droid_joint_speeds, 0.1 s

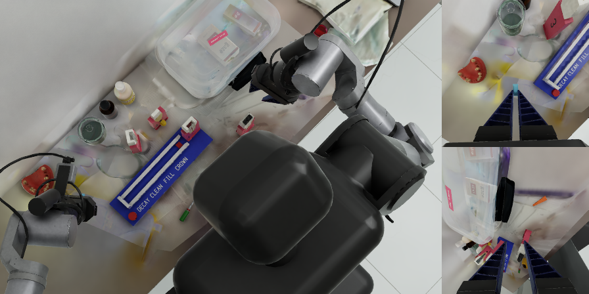R joints 7 -27 -14 -134 -45 97 -9, 272 -269 125, 34 18 -92, -88 -29 -38, 38. L joints -51 70 -65 -102 71 49 90, 387 229 83, 23 -25 -94, -75 -66 0, 12. Camera 55 67 1439, 14 -13 -98, -69 -72 0

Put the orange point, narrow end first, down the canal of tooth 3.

[0.07, 0.00, -0.33, 0.32, -0.32, -0.03, 0.25, 0.68, 0.00, 0.00, 0.00, 0.00, 0.00, 0.00, 0.00, 1.00]
